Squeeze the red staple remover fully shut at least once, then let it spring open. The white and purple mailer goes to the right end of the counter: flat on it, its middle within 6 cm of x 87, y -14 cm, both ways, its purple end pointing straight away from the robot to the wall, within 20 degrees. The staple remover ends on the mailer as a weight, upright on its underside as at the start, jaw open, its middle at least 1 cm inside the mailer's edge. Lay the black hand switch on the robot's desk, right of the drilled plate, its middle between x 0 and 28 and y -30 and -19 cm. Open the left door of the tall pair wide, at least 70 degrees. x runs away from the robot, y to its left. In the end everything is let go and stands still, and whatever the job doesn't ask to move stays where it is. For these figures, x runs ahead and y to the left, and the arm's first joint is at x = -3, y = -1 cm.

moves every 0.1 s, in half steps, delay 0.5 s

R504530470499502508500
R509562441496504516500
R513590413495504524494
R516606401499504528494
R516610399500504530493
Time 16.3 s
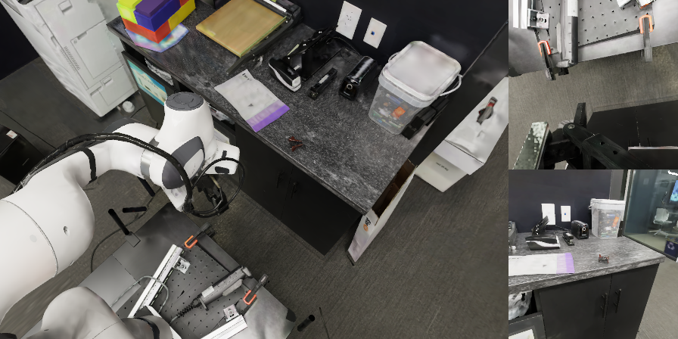C563 R475704325503598480440518578088e418598239

R514608401500506530500
R512606403500506530494
R511604407501506528500
R513606407501506528494
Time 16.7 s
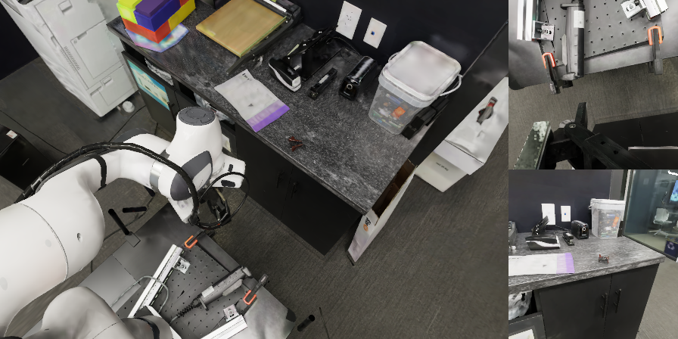C563 R476712317497597477440517578084e420597239

R513606407499506528500
R510602417499504526500
R507600426499504522500
R496592447500502516500
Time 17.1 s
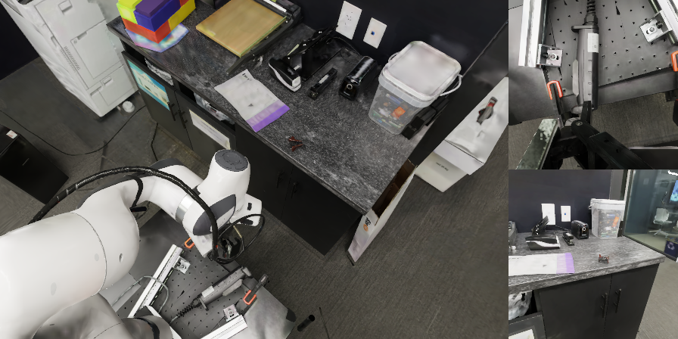C563 R479728301482595475441510580077e425597242

R486584462501500508500
R489558478
R491532489
R498512496
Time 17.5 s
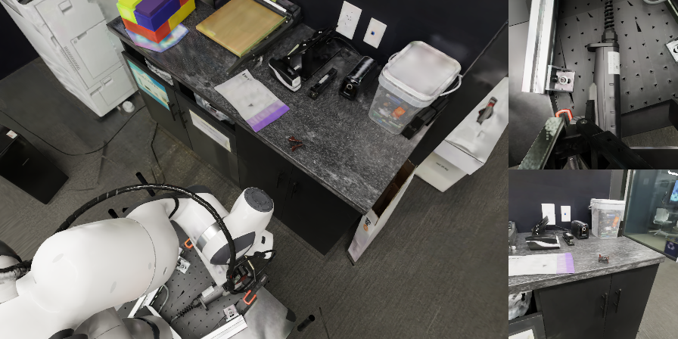C563 R480742287469591474442504582073e435597248

hold
hold
hold
hold
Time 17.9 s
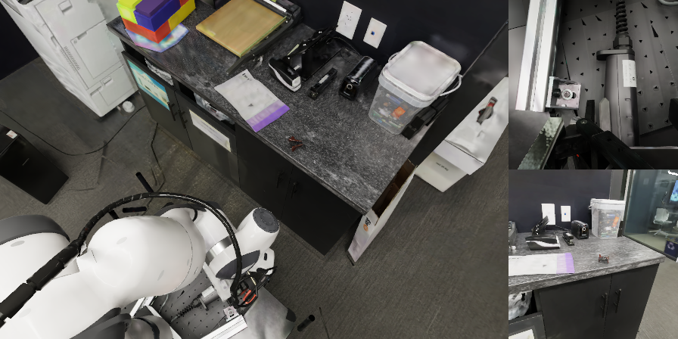C563 R478754281463589473443502582073e445599255

hold
R498496498
R498496498
R498496500
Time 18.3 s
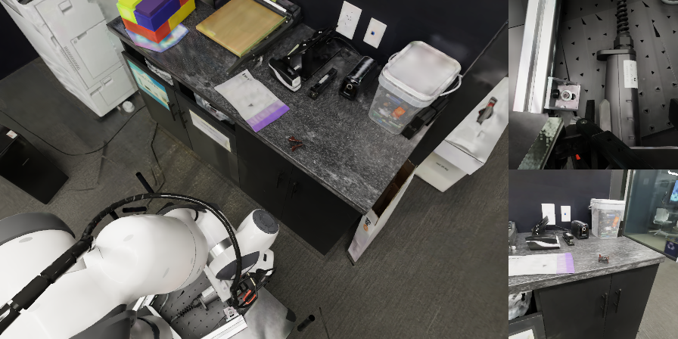C563 R478755281464589473442501582073e446599256

hold
hold
hold
hold
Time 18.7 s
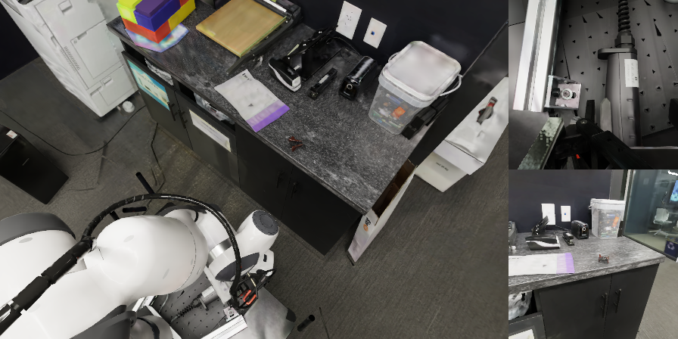C563 R479755281464589473442501582073e446599255

hold
hold
R495520495
R487538492
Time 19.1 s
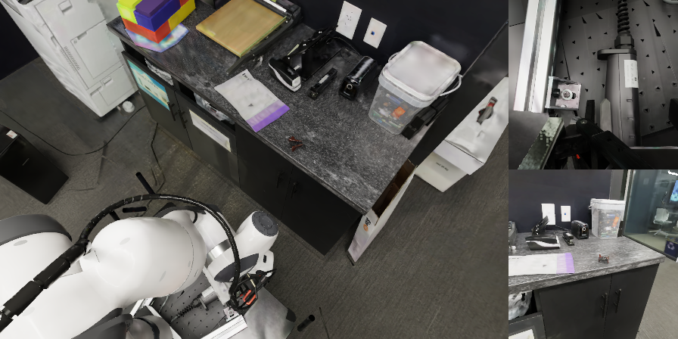C563 R479755281464590474442501582073e445599255

R481550488500498502494
R479558487500498502494
R481554490
R485550492
R487546492
R489542495
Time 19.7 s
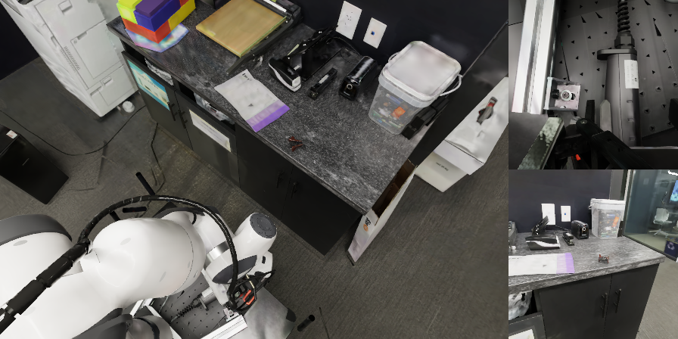C563 R478756280465590475443500582072e445599255

R490532497
R490530497
R492530499
R492530499
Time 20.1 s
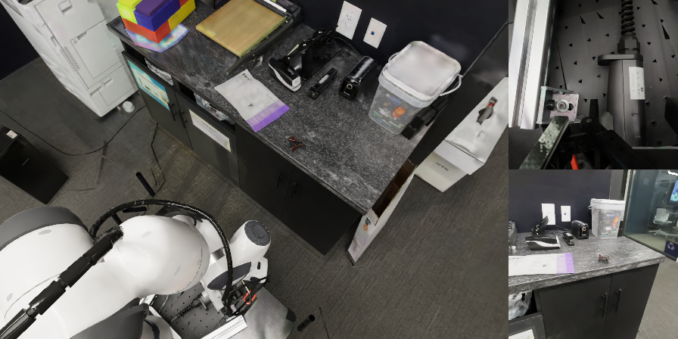C563 R475762278465590475442500582066e449601258

R490530499
R490530499
R488530499
R490526499
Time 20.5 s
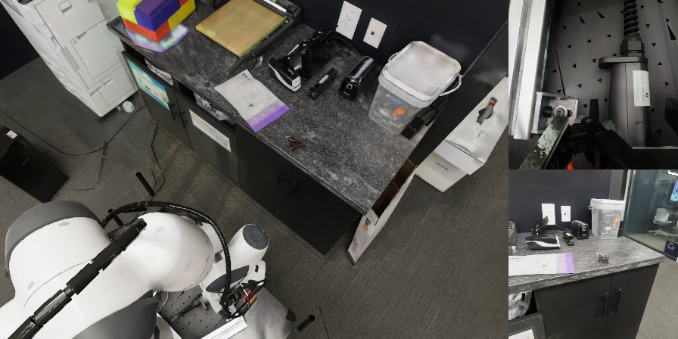C563 R474766277465590475442500582066e452602261

R492520501498498504460
R494516501498498504460
R496512503498498502460
R497512506498498502460
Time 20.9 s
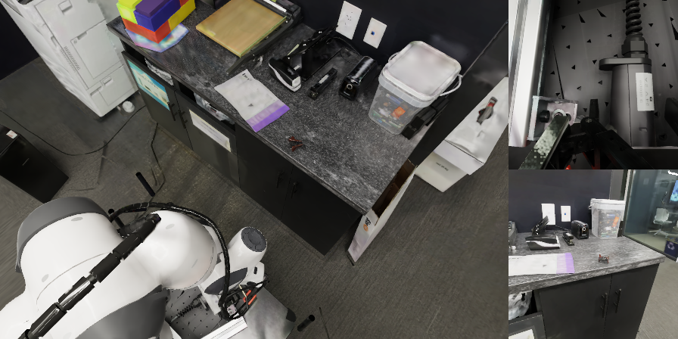C563 R473769276465590475442500582066e455603262

R499510506498498502460
R499510506498498502460
R499510506498498502460
R499510506498498502460
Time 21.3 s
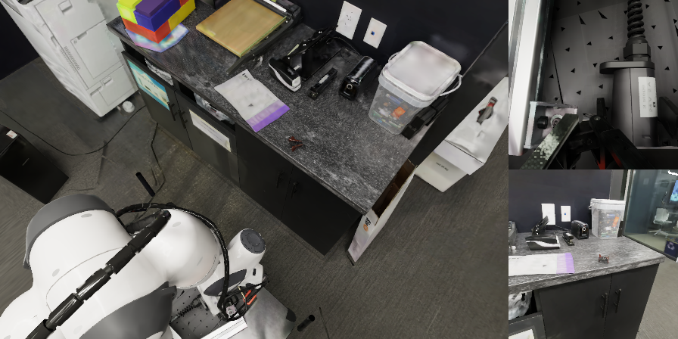C563 R472770276464590475442500582050e456604263

R499510506
R499510506
R499510506
R499510506
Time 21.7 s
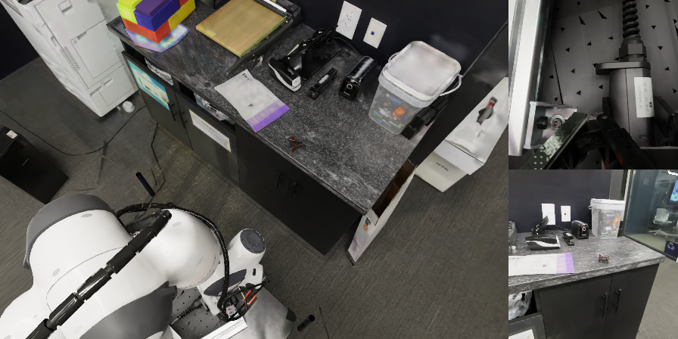C563 R472770276464590475442500582044e456604263

R499510506
R499510506
R499510506
R499510506
R499510506
R499510506
R499510506
R499510506
R499510506
R499510506
R499510506
R499510506
R499510506
R516470518
R531430530
R543390531500502500490
R549354528500506496490
R536332498505516489490
R522324468506526483490
R507364459506524485490
R496372435506528483490
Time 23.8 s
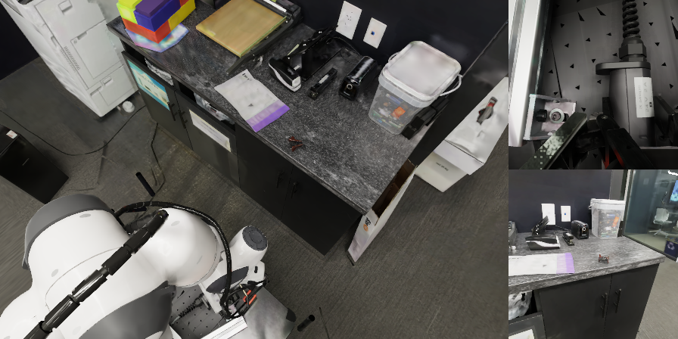C563 R474768278464590474442500581044e454603262

R488378420506530481490
R490402400502524484490
R495426389500514486490
R496450387499506488490
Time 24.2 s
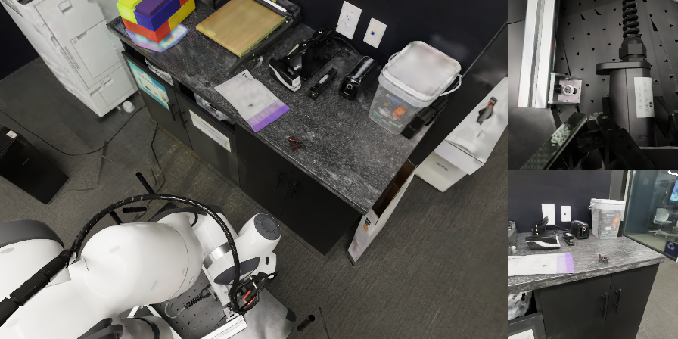C563 R481750281465591479446499584044e440598251

R495484391497496496490
R495510395496488502490
R495526395493482507490
R501536395491478509490
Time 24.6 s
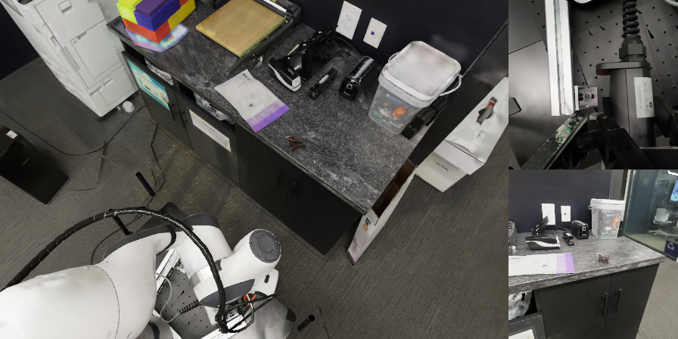C563 R482736272469594486456498590044e421598236

R508544398491476509490
R510548399491476509490
R510552399491476511490
R509554396491476511490
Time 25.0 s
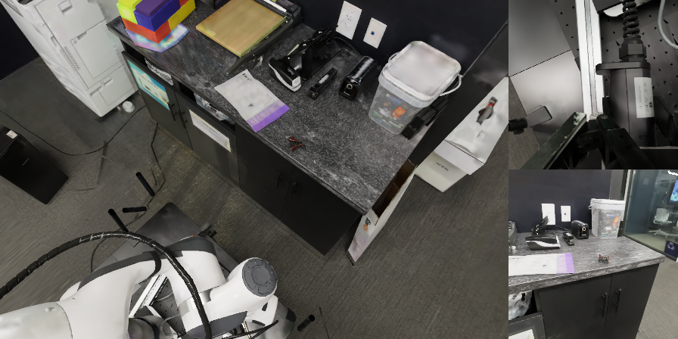C563 R482734258471595486455499589044e411600231

R509554396491476511490
R505562406491480511490
R504570416493482509490
R504568432493486507490
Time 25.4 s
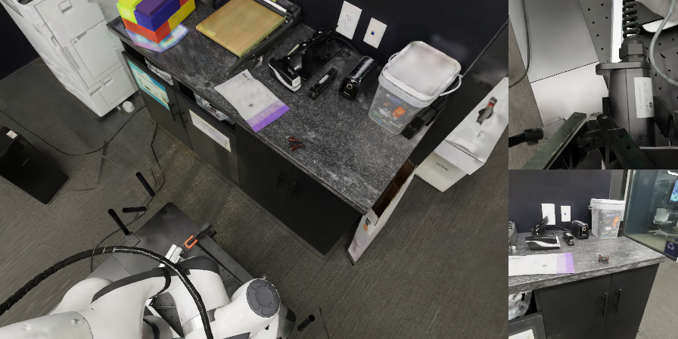C563 R482740245470593480446500584044e416599233

R503574446493490505490
R501572456496494503490
R502568464
R504554468
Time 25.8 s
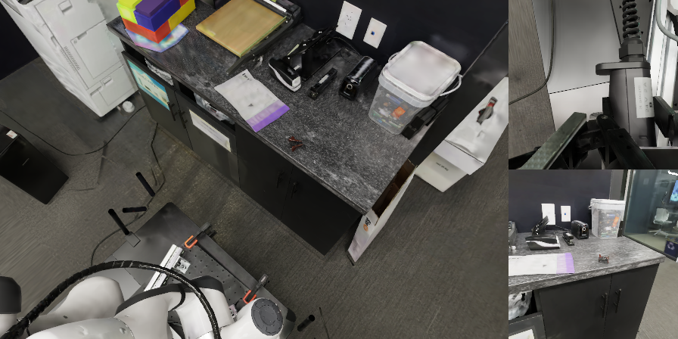C563 R482749233468591474437500578044e428597237

R508546471494502499490
R509538475492502497490
R511532477492502497490
R509524479494502497490
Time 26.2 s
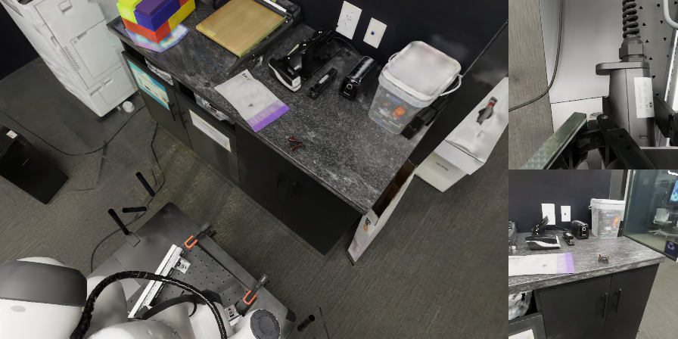C563 R481760227467590472433498574044e443598240

R508520481494504497490
R510518481495504495490
R510518481495504495490
R510518483495502495490
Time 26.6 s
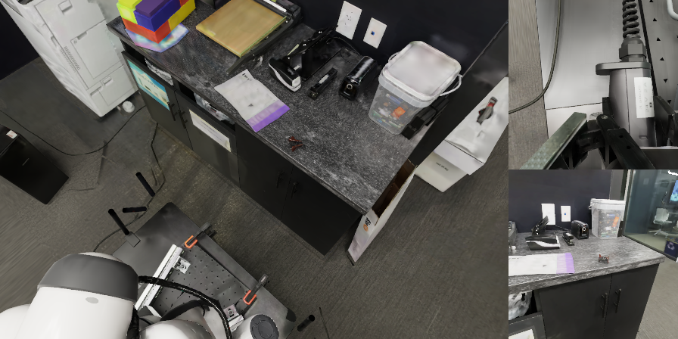C563 R480767226466590472432497573044e455601242

R508514483494502497490
R508508485494502497490
R510502485496504498490
R510502485496504498490
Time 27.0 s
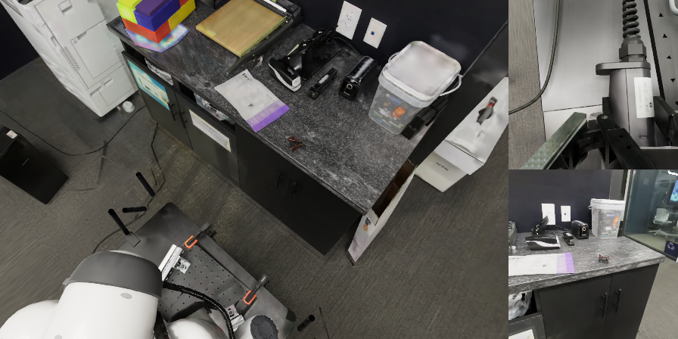C563 R480771225466590472432497573044e461603243

R510502485496504498490
R510502485496504498490
R508502487
R505500489
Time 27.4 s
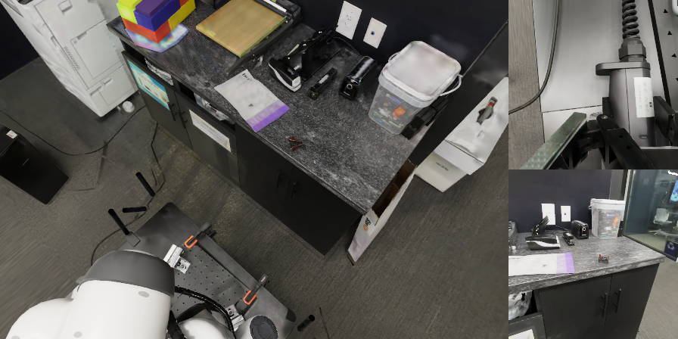C563 R480773225466590471432498573044e464605244

R503500492
R501500494
R500500496
hold
hold
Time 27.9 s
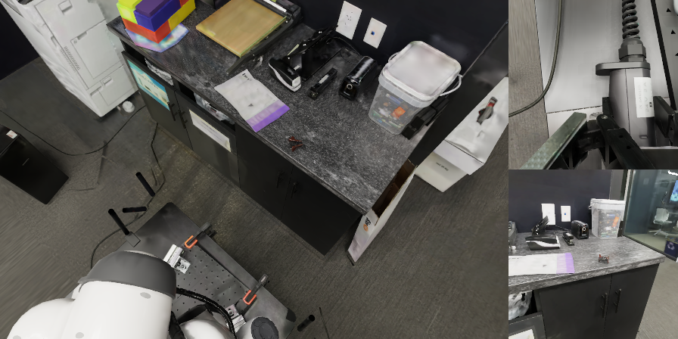C563 R481773224466590471433499574044e465605244

R498500498498500500520
R498500498498500500520
R498500498498500500520
R498500500500500500513
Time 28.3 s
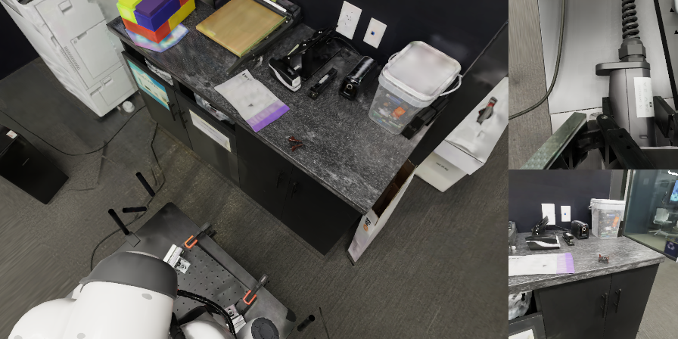C563 R481773223467590471433499574044e465605243

R500498504500500500505
R499498506
R499496506
R499496506
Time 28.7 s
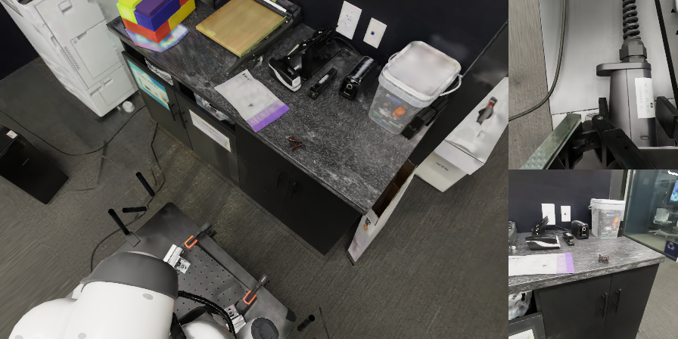C563 R481773223467589470433500574055e465605243

R499496506
R499496506
R499496506
R499496506
R501478508
R503458508
R505422513
R502392514
R503370523
R501358528
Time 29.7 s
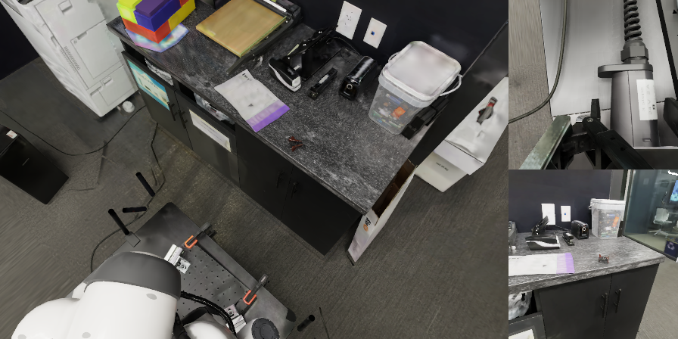C563 R481773223467589470433500574064e465605243

R491364559508502497500
R481374586513508492500
R472388613515512490505
R468398627516514488505
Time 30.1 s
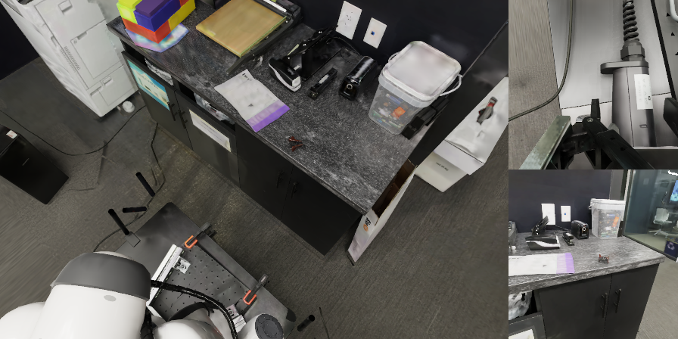C563 R484765224467589469434502575064e455601242

R468406633516518486506
R467410635514520486500
R472414634514520486505
R476418634514518486500
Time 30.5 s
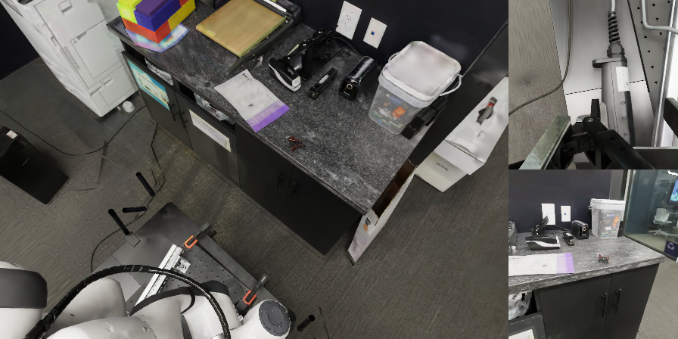C563 R486747232469590471437503578065e430597237

R487426637514512486500
R499430639514506486500
R517442643514496484500
R529454645516490484500
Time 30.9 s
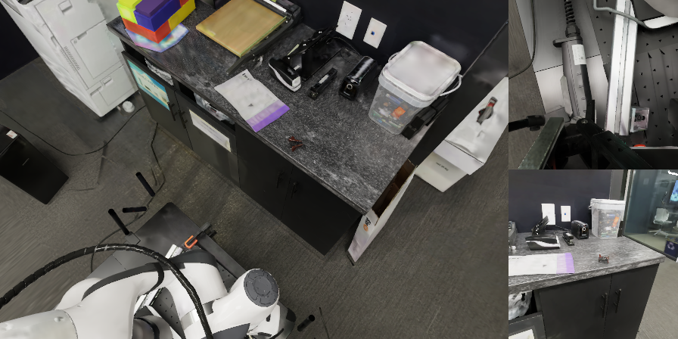C563 R484734251474595480444502583072e410600230

R542468648516484482500
R550478651516482484500
R554490654514484484500
R555500658514486484500
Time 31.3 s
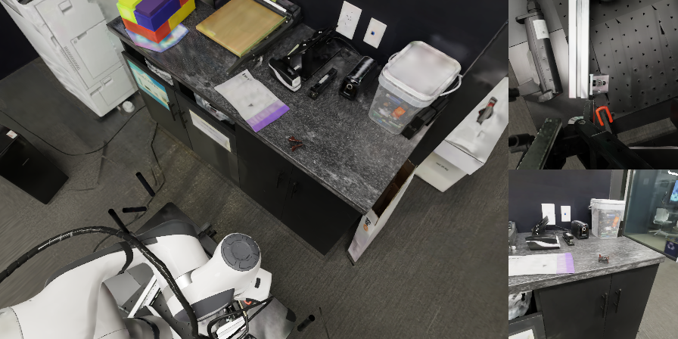C563 R483724272484598489448501586075e402604224

R557512660512490483500
R555520662512494485500
R555530662512500485500
R555538662512504485500
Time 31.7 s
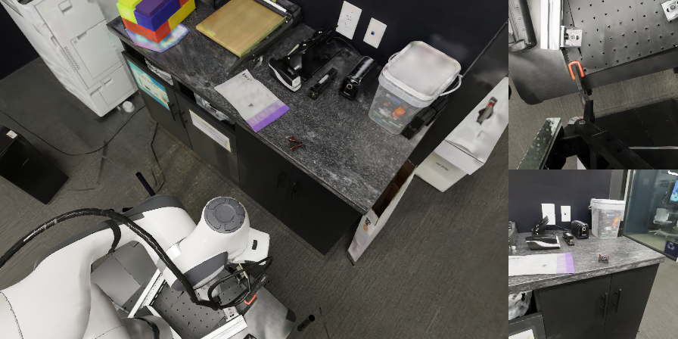C563 R489717292497600497442501581075e405603224

R557546660512508485500
R557554658510510483500
R560558656510514483500
R564560655510516483500
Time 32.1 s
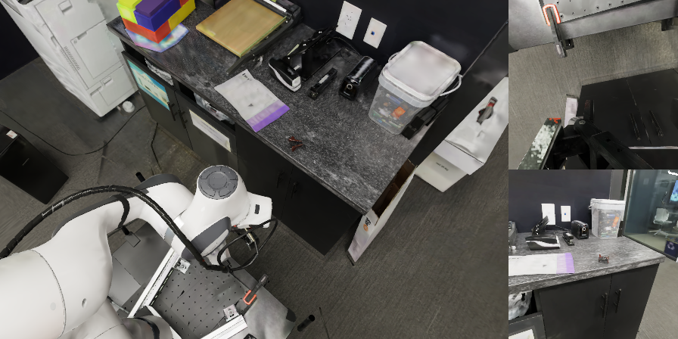C563 R496716313509599505438502578075e415599233

R566562655512516485500
R566562657514516486500
R567564659514516486500
R565564661514518484500
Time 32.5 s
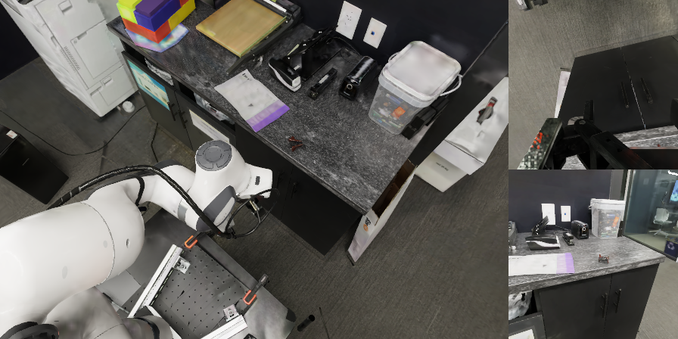C563 R502719336520597512441503581075e428597247

R563566663514518484500
R563566663512518481500
R565568659510518481500
R570568656509518479500
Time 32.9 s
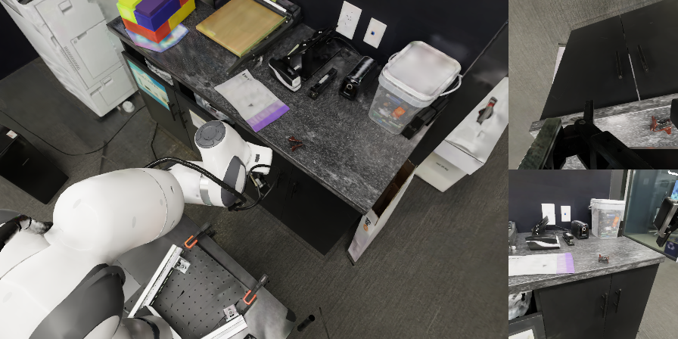C563 R510725356532593516448504585075e442600261

R574572638506516481500
R576578620504514482500
R576588586502510486500
R578594558499506490500
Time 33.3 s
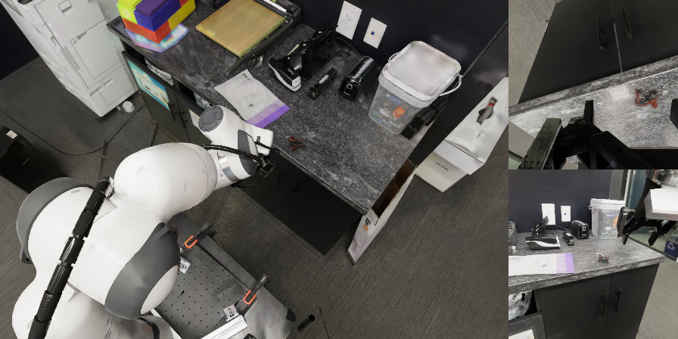C563 R516730378542588521455500589075e454608276

R563576532497504494500
R546554518497502496500
R529532512
R517520506
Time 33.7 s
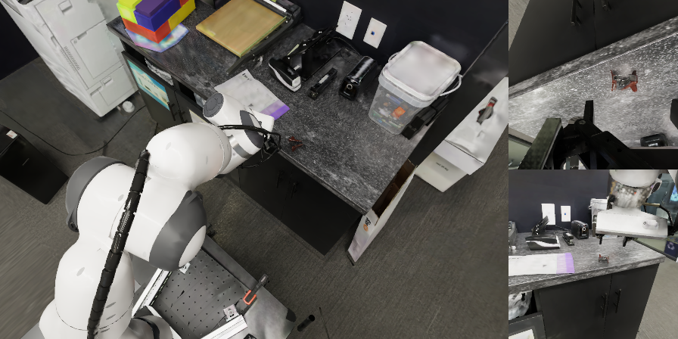C563 R522737397550584523461498592075e460619290

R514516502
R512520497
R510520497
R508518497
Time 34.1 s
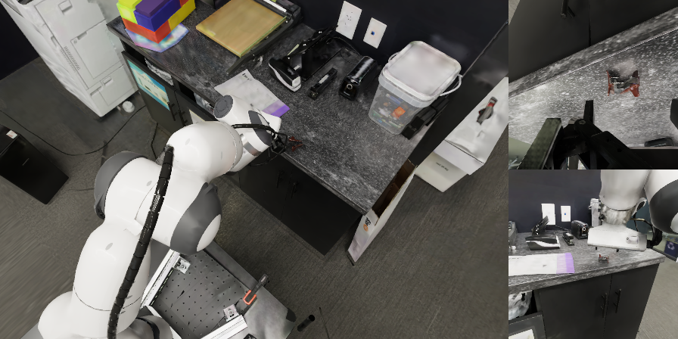C563 R529746402552582522464498593075e464628297

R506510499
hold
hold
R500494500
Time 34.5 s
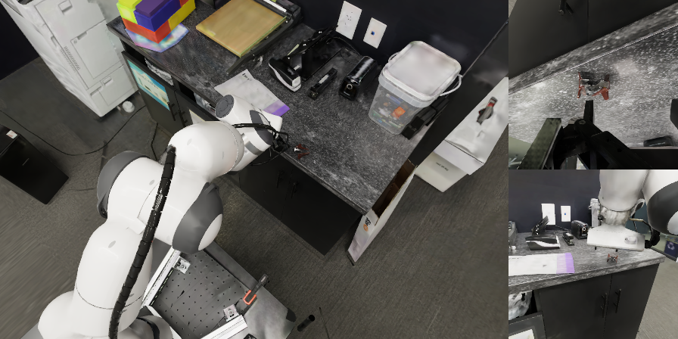C563 R530746403553582522463498593075e465629298

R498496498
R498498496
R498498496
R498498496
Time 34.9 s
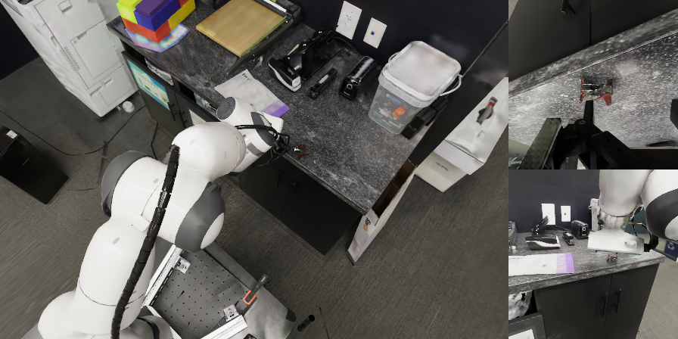C563 R531749403553582522463499593075e465631299

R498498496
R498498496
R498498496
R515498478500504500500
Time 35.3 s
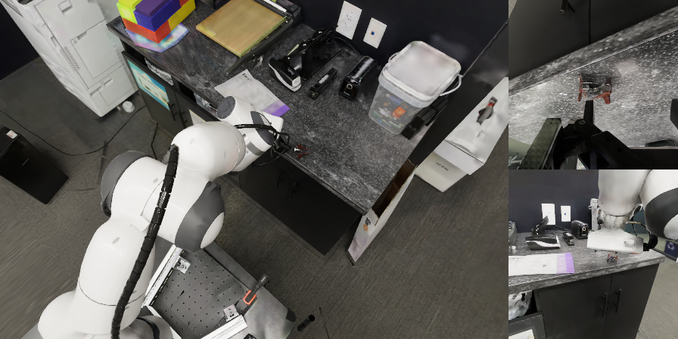C563 R531748403553582521463500593075e465631299

R533500460500508500500
R540506454498508500500
R537510458500508500500
R531522474
R526532489
R526546501
R527554511
